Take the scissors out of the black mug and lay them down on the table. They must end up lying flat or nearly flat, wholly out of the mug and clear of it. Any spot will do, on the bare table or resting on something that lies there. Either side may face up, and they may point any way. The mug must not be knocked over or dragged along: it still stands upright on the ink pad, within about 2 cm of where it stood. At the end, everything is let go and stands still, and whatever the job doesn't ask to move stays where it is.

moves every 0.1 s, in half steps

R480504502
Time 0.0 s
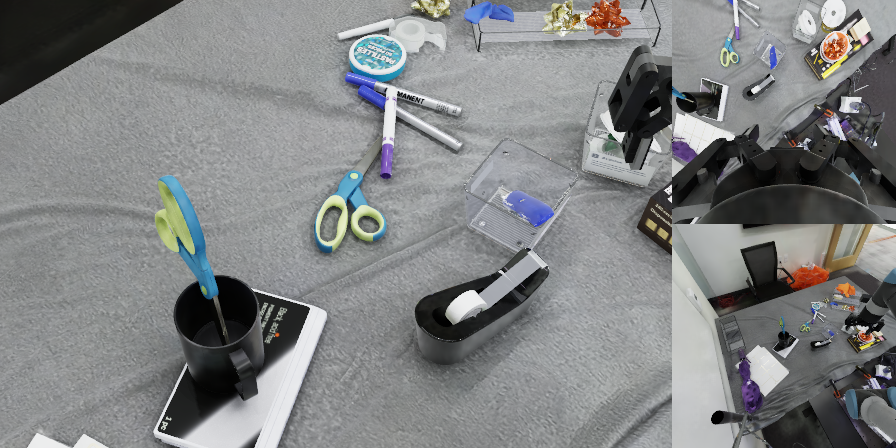C553 R566627361501600501600499500085

R461508505
R411518510503494503500
R369526516506488506500
R330536521513478512500
R304542523519468519500
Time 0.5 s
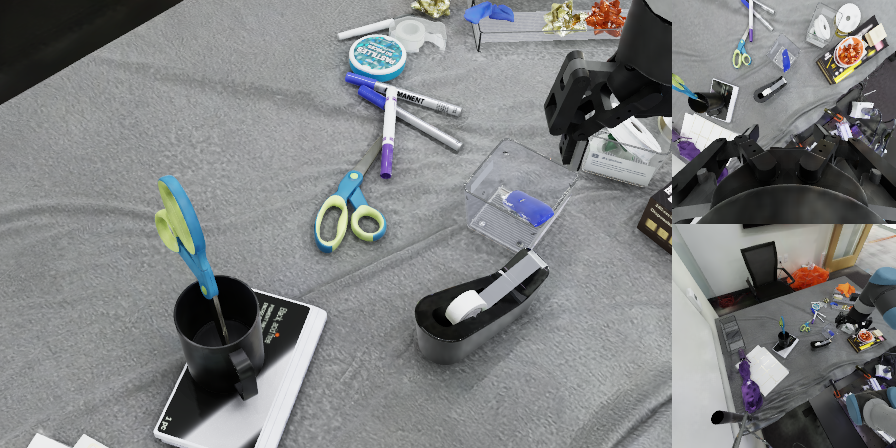C553 R552630363499600504600501504085

R287546524524460524500
R279550524527456527500
R277552523529452530500
R275556523529450530500
R277562523530450530500
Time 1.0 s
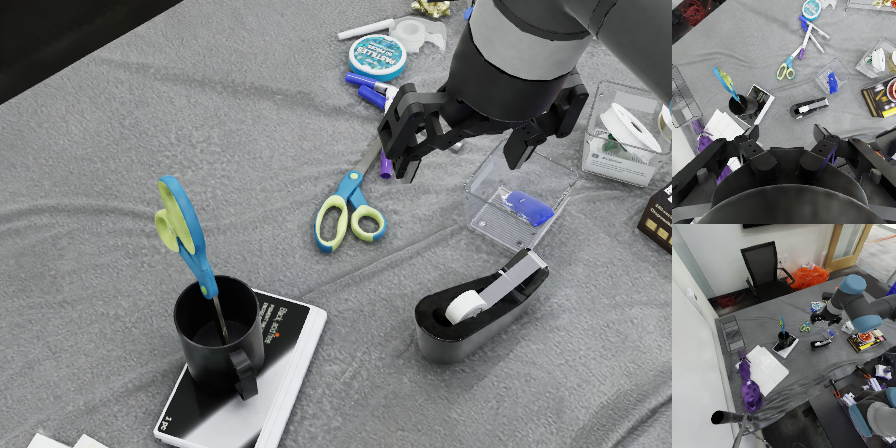C553 R519637367483597516595512528085

R279566524530450530500
R280572527529452528500
R282576527527454527500
R292586530521464521500
R302596531516472517500
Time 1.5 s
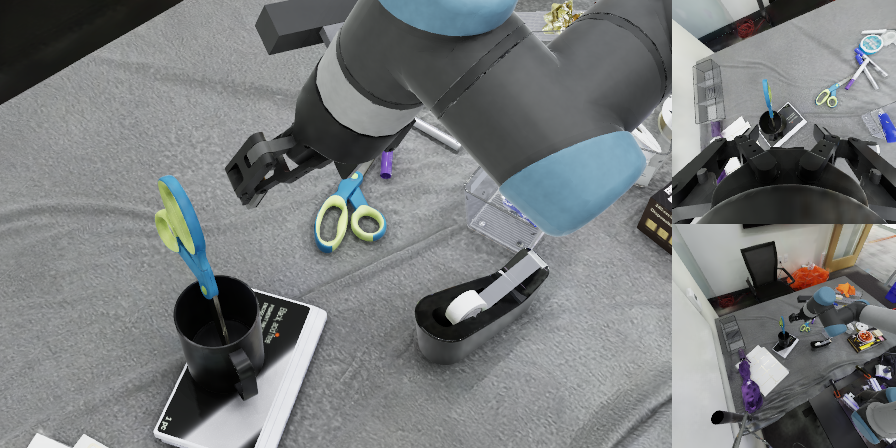C553 R487647372464590524584519551085

R343592527509482511500
R380588524506488506500
R422566516503494503500
R453544509
R475526505
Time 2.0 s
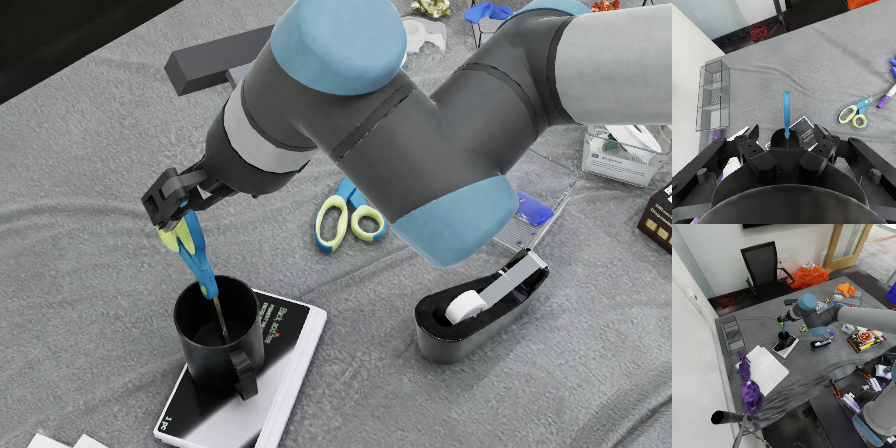C553 R469658376459588525579521557085

R489514501
R496508501
R498506499
R500504500
hold
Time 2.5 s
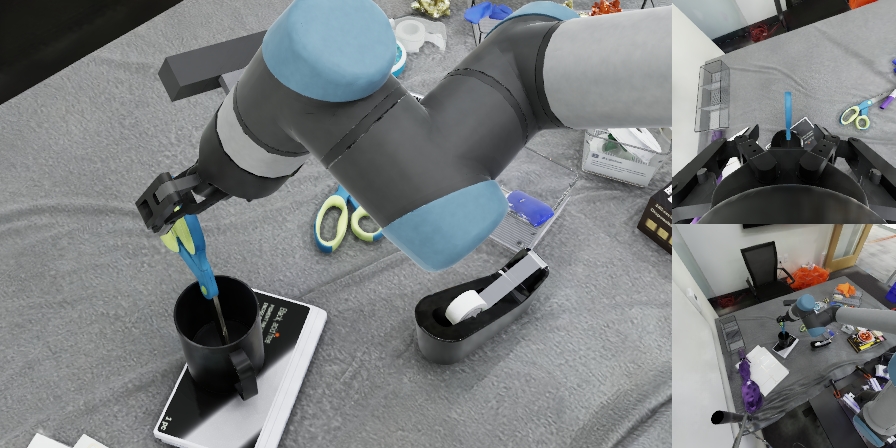C553 R468659376459588525579521557085

hold
hold
hold
R497522503500498500460
R494542506500498500460
R481574515500498500460
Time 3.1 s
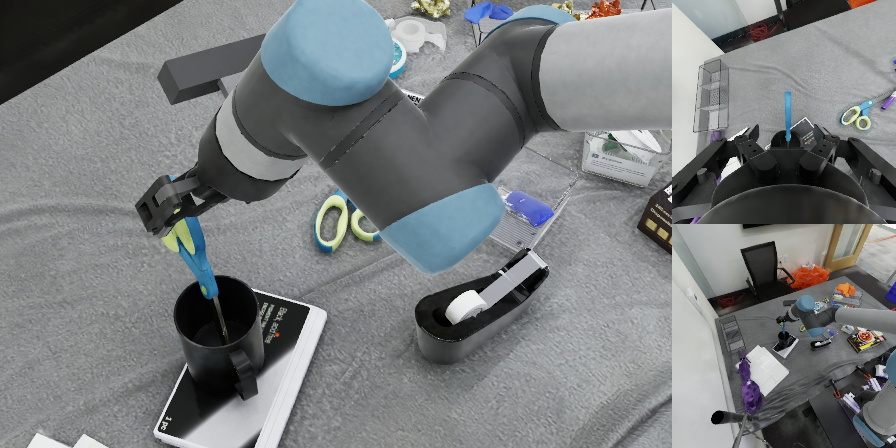C553 R468661376459588525579521557077

R468600522
R468598524500498500468
R468586522500498500483
R476562516500498500460
R482540509500498500460
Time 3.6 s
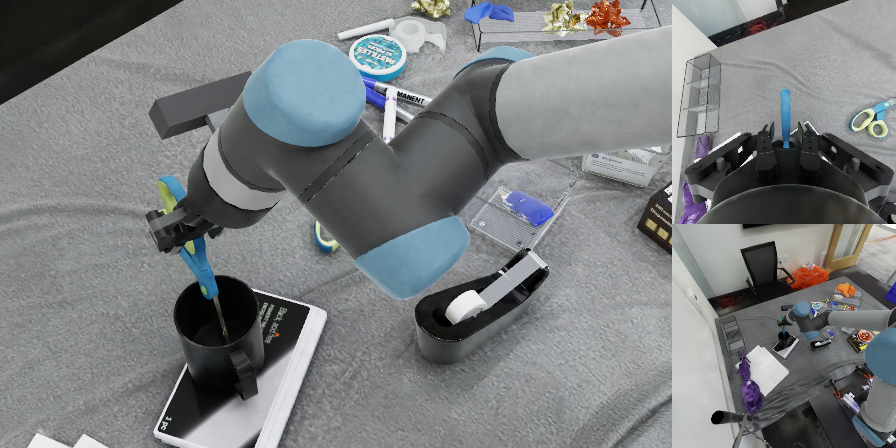C553 R464674379459588524579520558038

R488522505500498500462
R493512502500498500463
R496506501500498500478
R498504499500498500488
R498502499500500500488
R499502497500500500488
R497488503
R494476506
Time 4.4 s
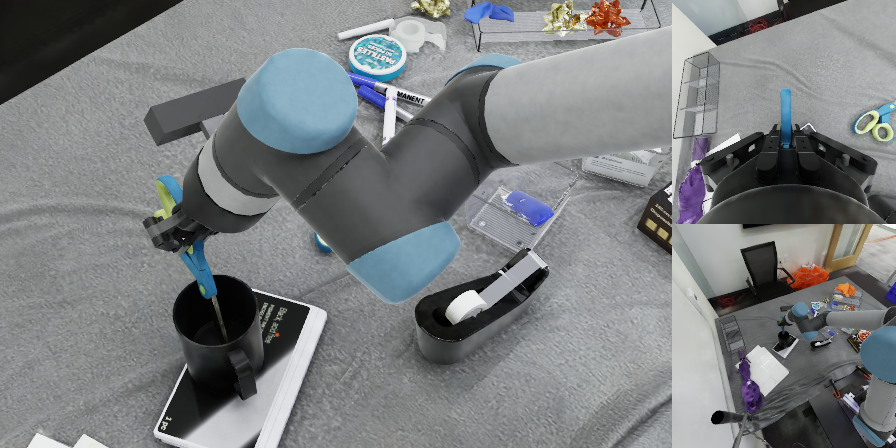C553 R462676380459588524579520559012

R489442515
R482410524
R478384531
R474366536
R477378533
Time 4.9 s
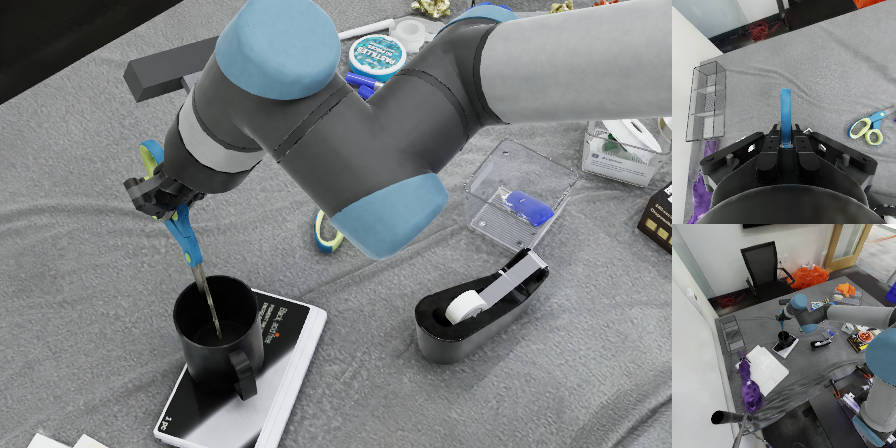C553 R459665383460588524579520558012

R482392530
R490422520
R494448513
R498466508
R501478504
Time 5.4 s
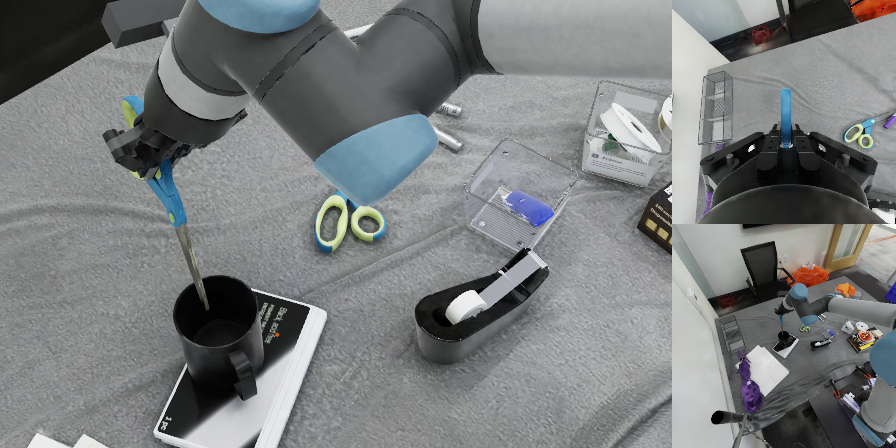C553 R457655386460588524579520558012

R501484504
R503486503
R501488503
R501492503
R502496501
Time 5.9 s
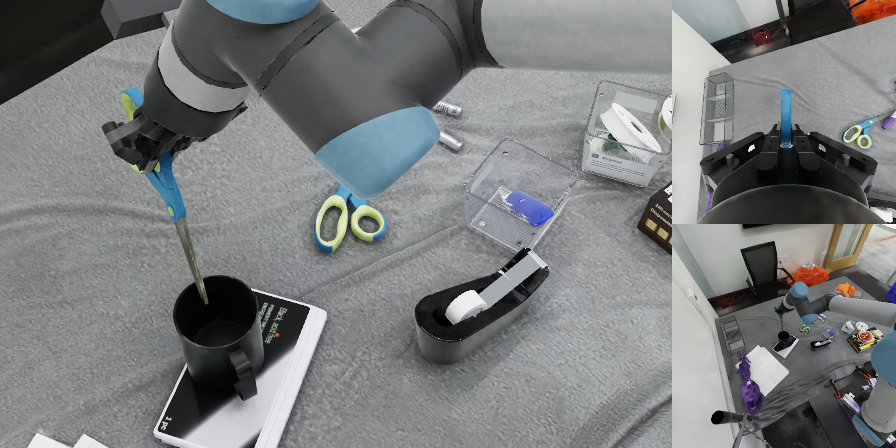C553 R457653386459588524579520558012

hold
hold
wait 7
R484496505498500499490
R469490513496498501490
R433506527483494507490
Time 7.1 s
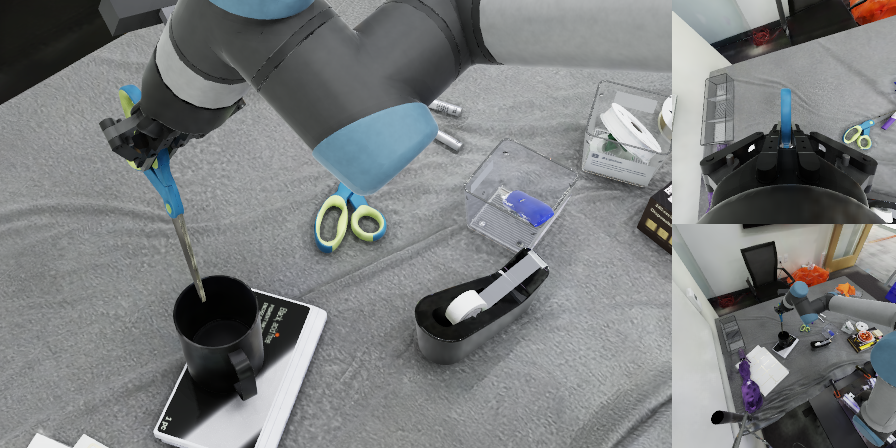C553 R456652387459588524578521558012

R402524539468490515490
R393562542448484526490
R395594541433480534490
R410622535423476539490
R426640530418474542490
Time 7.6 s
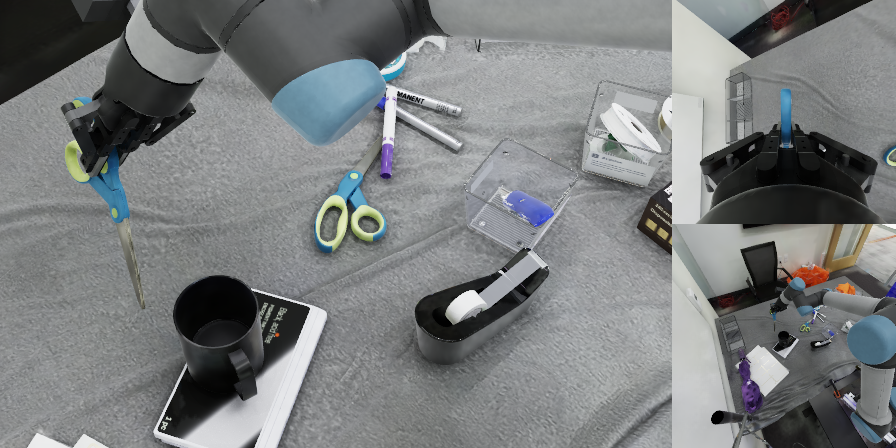C553 R442663392447585496569546556012

R443654522415472545490
R455662517413472544490
R466674515426478538490
R475682513440482532490
R484666512460490521490
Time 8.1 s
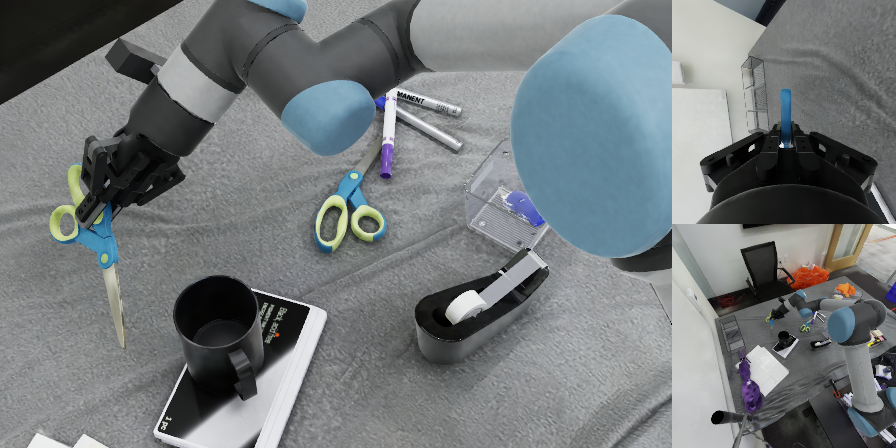C553 R435688394435563458550578538012

R489650509475494513490
R494616506487498507490
R496586505492500504490
R497554503
R499532504
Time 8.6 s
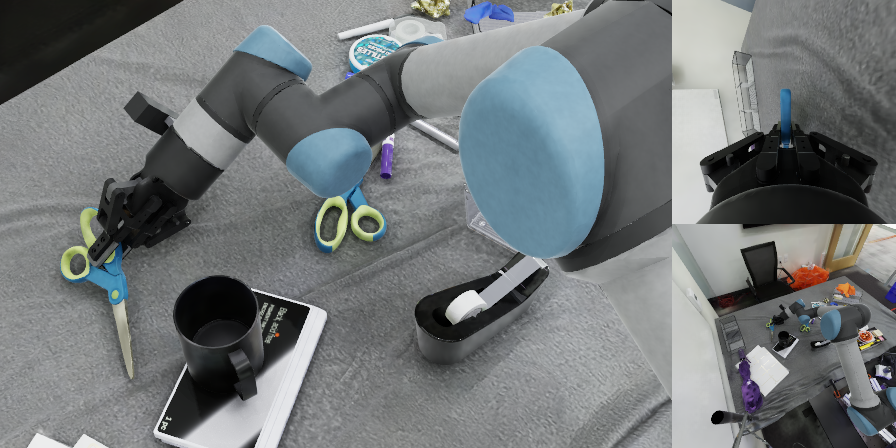C553 R434704394433556452546583533012

R499516504
R499508504
R499504504
R499502504
R499502504
hold
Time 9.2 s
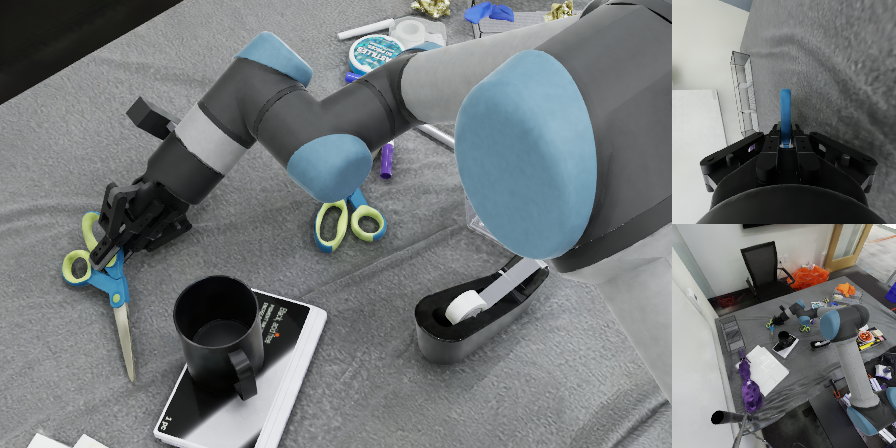C553 R434706395433556451545583532012

hold
R499500502500500500520
R502500501500500500520
R504500501500498500520
R506500502500498500520
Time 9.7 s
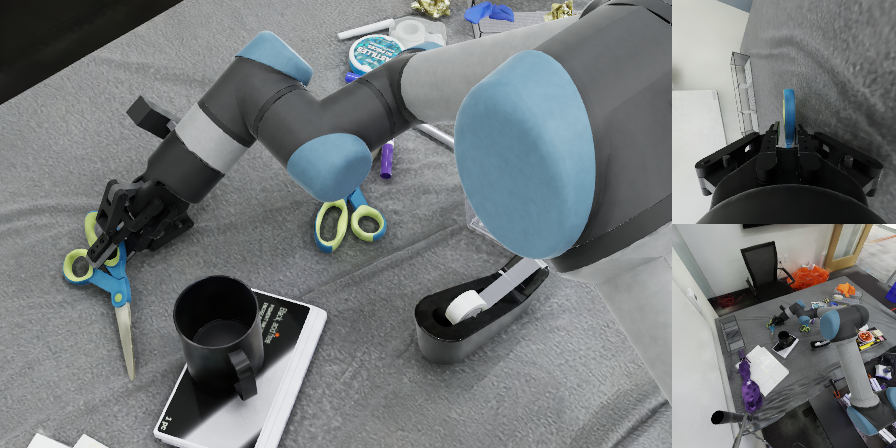C553 R434706395432556452545583532027

R516500509500498500511
R526498518
R543498530
R557496539
R567492546
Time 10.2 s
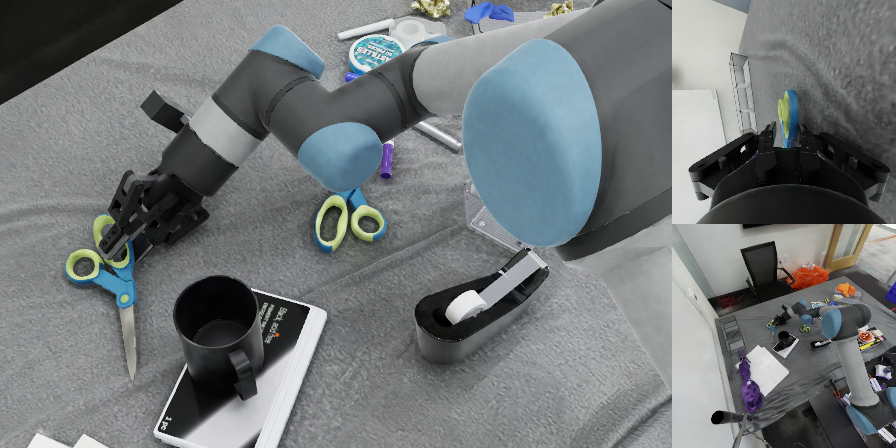C553 R438707399433556451545583532032

R575490550
R575472550
R573454548
R563428540500500500540
R555408534500500500540
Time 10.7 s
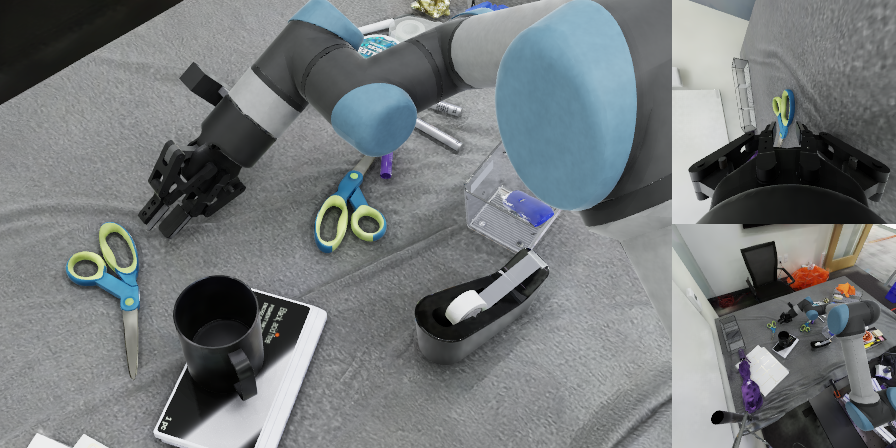C553 R449702406433555451545583532032

R541404523501500498540
R531406516503500499540
R520424508503500499538
R513442504502500501523
R508462500500500500513
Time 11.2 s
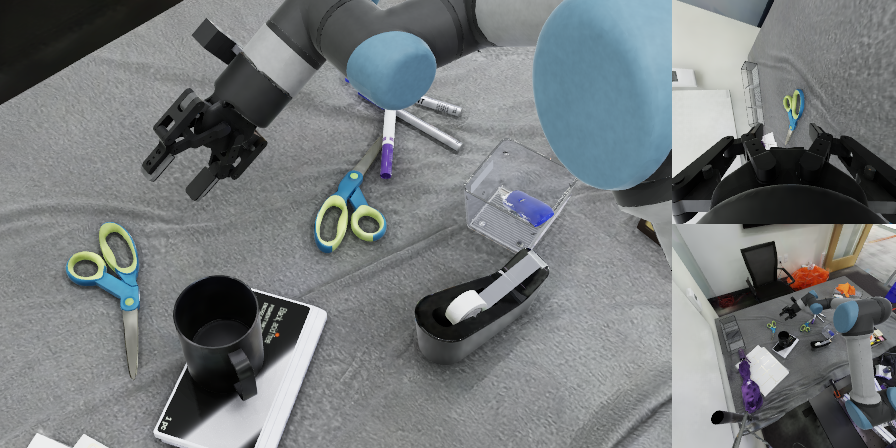C553 R453691409433556452545583532078

R506476500500500500513
R505486497
R503490497
R503492497
R503494497
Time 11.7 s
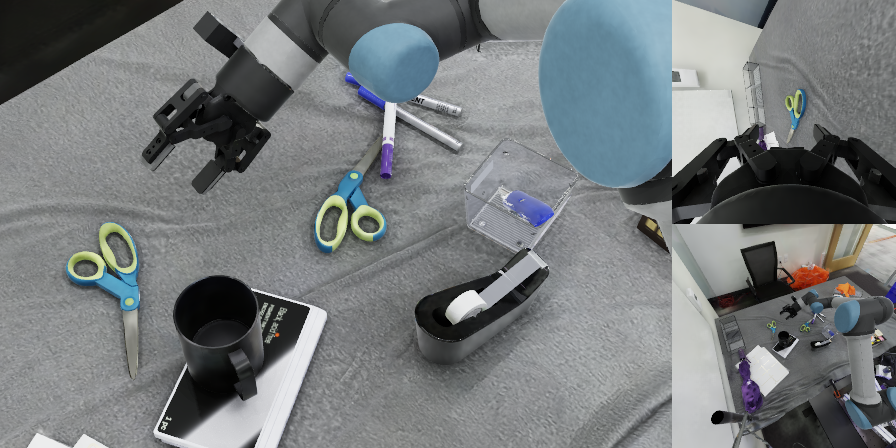C553 R453689409433556452545583532085

R501494496
R501496498
hold
hold
hold
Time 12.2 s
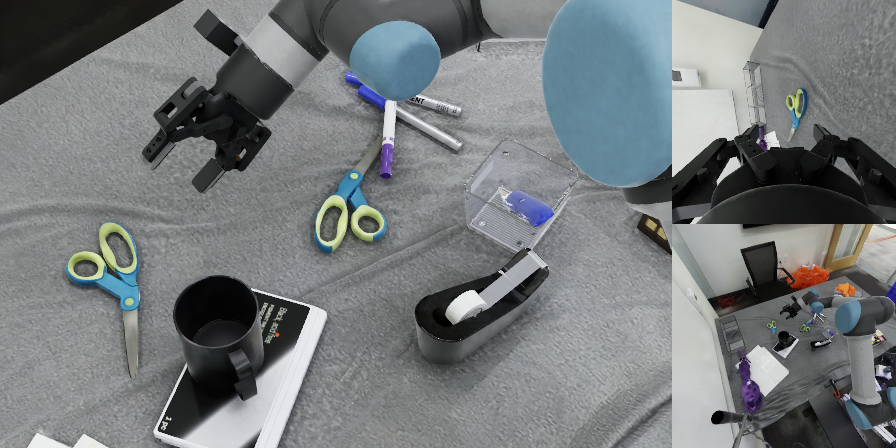C553 R454688409433556452545583532085

hold
hold
hold
hold
hold
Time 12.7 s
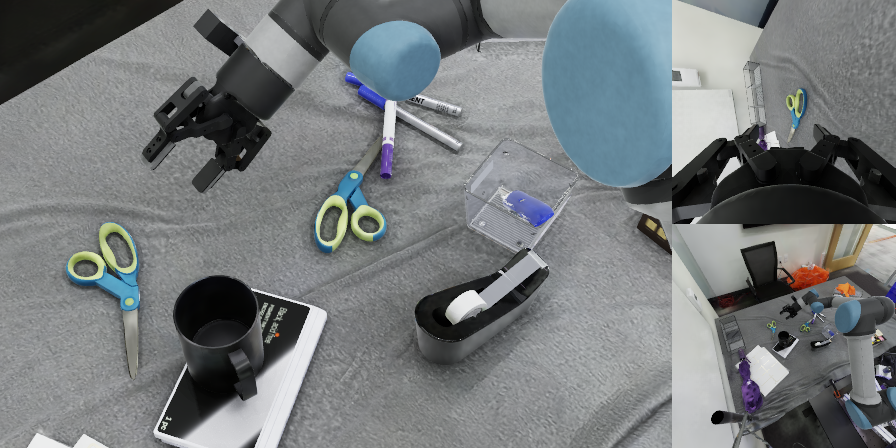C553 R454688409433556452545583532085

hold
hold
hold
hold
hold
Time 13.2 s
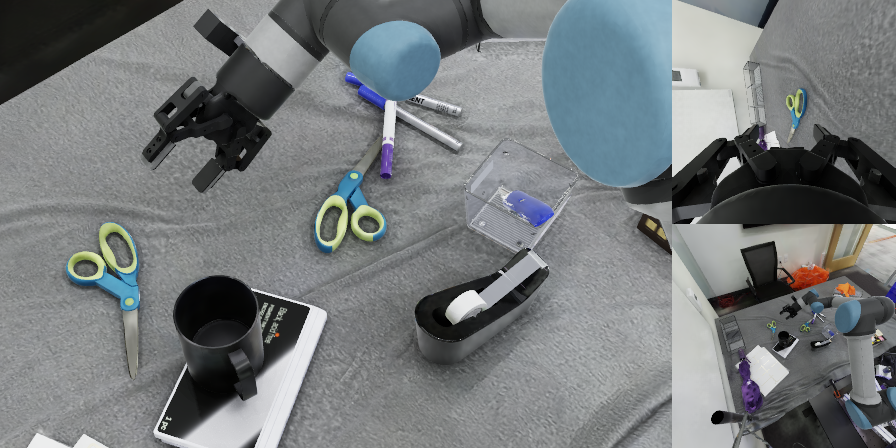C553 R454688409433556452545583532085

done
